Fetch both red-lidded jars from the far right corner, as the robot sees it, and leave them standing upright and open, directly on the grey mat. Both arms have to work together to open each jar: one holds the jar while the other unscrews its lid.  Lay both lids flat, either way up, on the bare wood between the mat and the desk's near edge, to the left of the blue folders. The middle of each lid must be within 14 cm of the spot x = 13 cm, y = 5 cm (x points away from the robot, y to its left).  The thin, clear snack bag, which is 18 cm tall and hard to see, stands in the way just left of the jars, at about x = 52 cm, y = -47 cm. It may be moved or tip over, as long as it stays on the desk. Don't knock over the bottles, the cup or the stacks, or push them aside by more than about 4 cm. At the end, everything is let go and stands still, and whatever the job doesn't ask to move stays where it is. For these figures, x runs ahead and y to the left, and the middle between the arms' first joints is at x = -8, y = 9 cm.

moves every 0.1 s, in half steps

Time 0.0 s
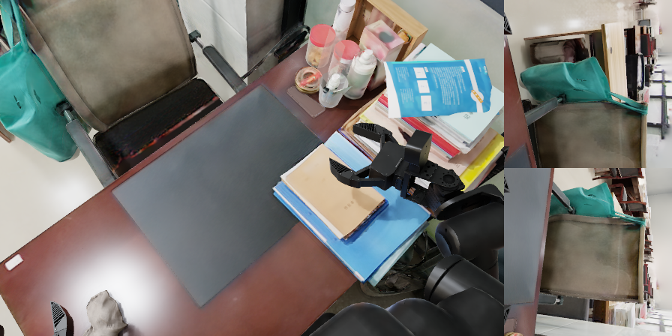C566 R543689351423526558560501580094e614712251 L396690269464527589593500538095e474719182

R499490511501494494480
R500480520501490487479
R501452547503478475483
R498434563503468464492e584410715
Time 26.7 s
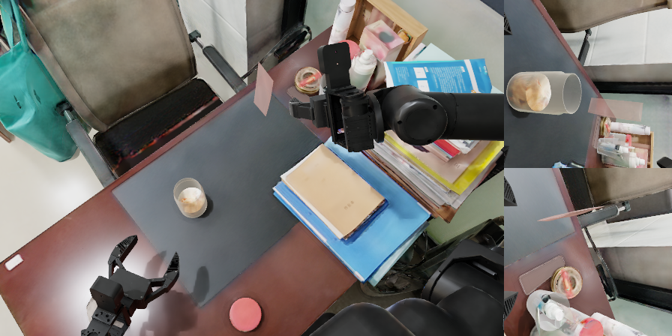C566 R533685376483572567597499526077e627633319 L450716305536528589593500463094e450704168

R538502605504558500500
R539508606504558500500
R544522601503556499500
R545530600505556498500
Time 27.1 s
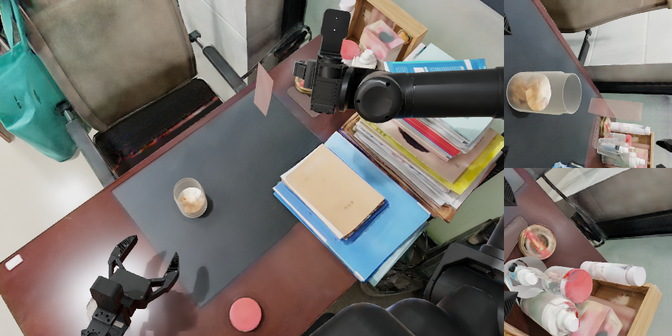C566 R543688400515570570598500478077e610625327 L450716305536528589593500463094e450704168

R548544592506554496500e404488531
R548552588506550496500e403502528
R550554582506544496500
R551558576506542496500
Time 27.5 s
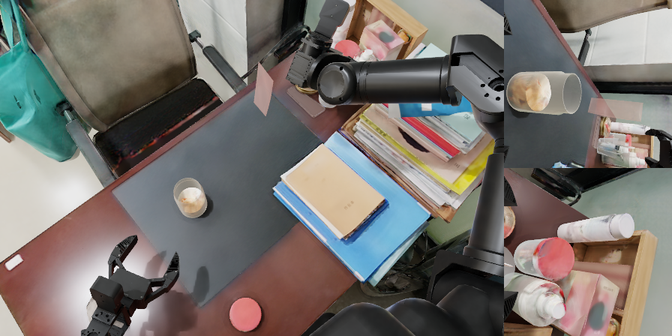C566 R551697416537567564586500449077e593625332 L450716305536528589593500463094e450704168

R535542553503532497500
R521526536503520499500
R507508519502508501500
R502502505
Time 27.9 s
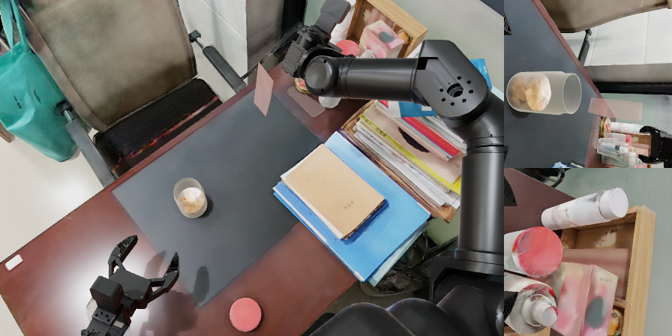C566 R556703424548566558577500436077e584631335 L450716305536528589593500463094e450704168

hold
hold
R503510503500502500500
R506520507
R515542516500506500500
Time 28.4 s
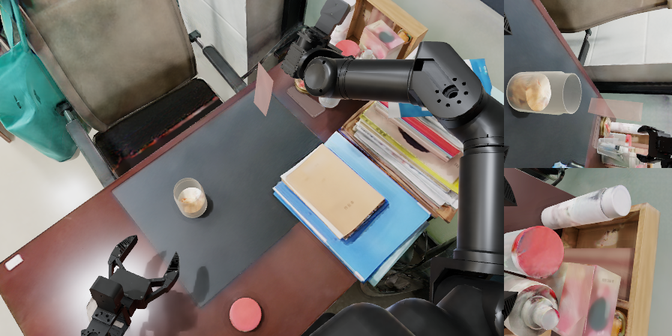C566 R557706425549566557576500435077e582634335 L450716305536528589593500463094e450704168

R522554523500506500500
R526558525
R524556524e497552503
R520534524e499544502
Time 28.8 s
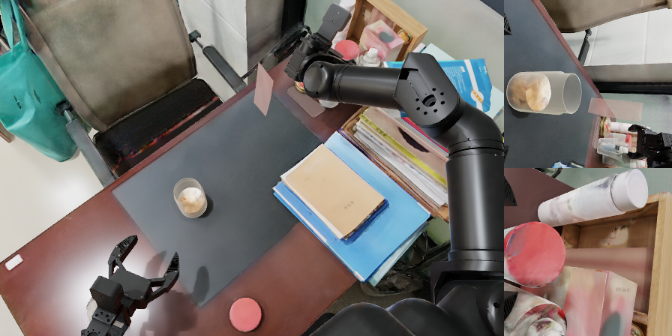C566 R561716430550565557575500434077e580642336 L450716305536528589593500463094e450704168

R518518524
R515504529
R512502527
R513500528
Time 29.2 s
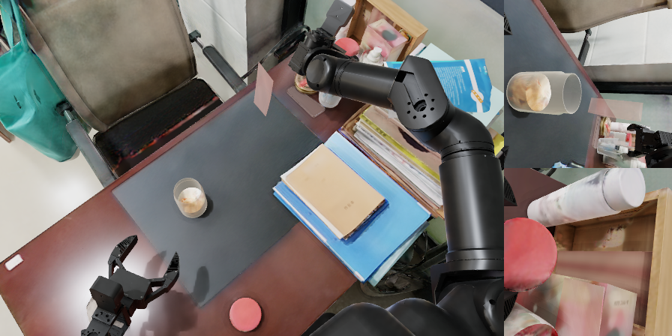C566 R564718436550566556575500434077e577646336 L450716305536528589593500463094e450704168

R516500527
R518500528e490528498
R518500528e488530497
R519502522
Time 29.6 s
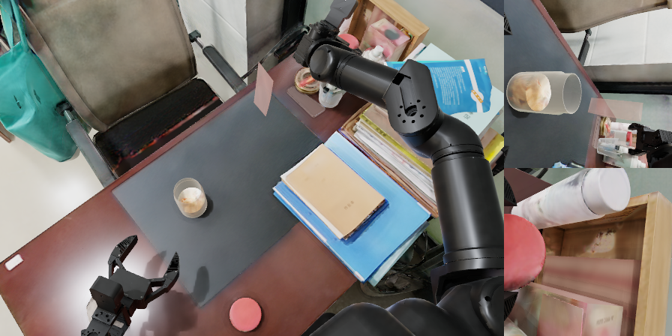C566 R567718441550566557575500434077e575650335 L450716305536528589593500463094e450704168

R518502519
R510500511500502500460
R505500502500502500460
R500500500500500500460
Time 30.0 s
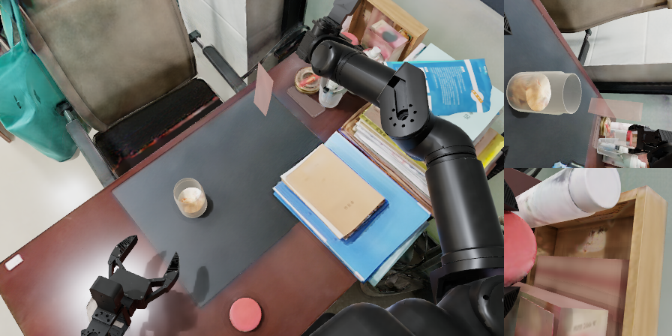C566 R568718443550565556575500433069e572652335 L450716305536528589593500463094e450704168

R500502500500500500460
R501502498500500500460
R501502498500500500460
hold
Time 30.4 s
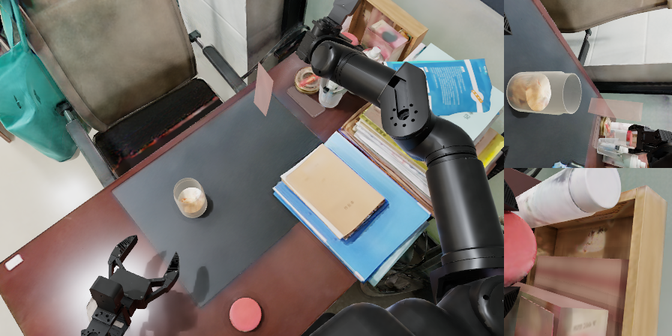C566 R568718443550565557575500433069e573652335 L450716305536528589593500463094e450704168

hold
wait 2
R498486499
R494470499500498500490
R483438499502492501490
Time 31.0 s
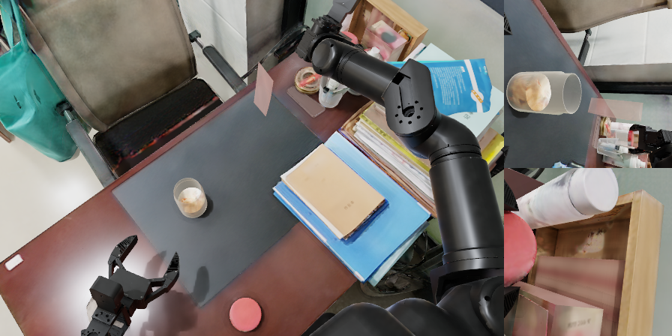C566 R567714442550566557576499435069e575648335 L450716305536528589593500463094e450704168

R476416495502488501490
R451410482502480501490
R434412467502472501490
R425418457501466503490
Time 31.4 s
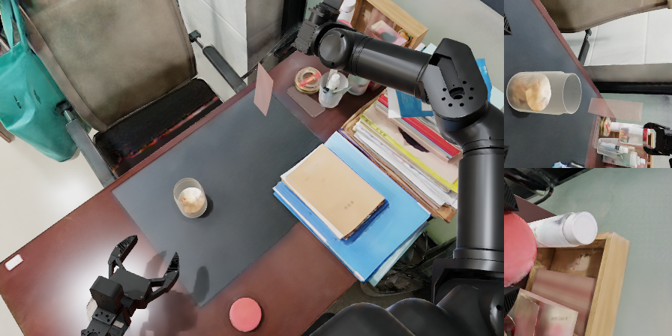C566 R558698437540566564585500447069e587636335 L450716305536528589593500463094e450704168

R424420454502464501490
R427434438500456500490
R432446423500448500490
R450468407501442503490
